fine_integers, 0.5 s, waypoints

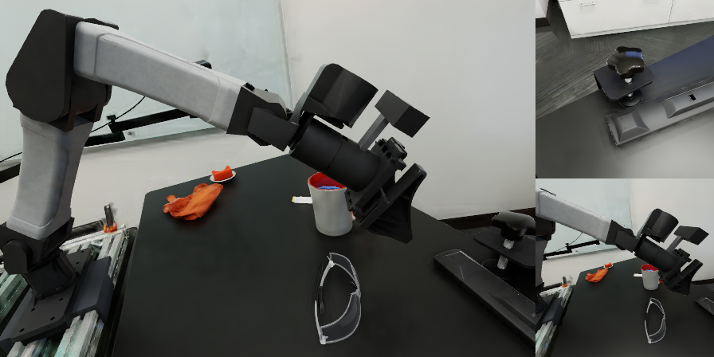R 536 -248 89, 70 -38 -61, -51 -86 -5, 50. Camera 277 -488 335, 27 87 -41, 92 -36 -16
53603,-24798,8947,25554,-7304,12876,5013

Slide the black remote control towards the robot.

53454,-28938,7340,23935,-6117,14839,4987
